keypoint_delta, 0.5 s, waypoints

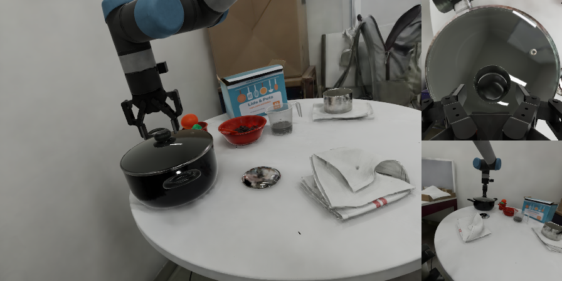R -175 204 609, 0 100 1, 100 0 -3, 70. Camera 365, -9 38 92, 98 22 0

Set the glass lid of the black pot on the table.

R502503502545501499455500501
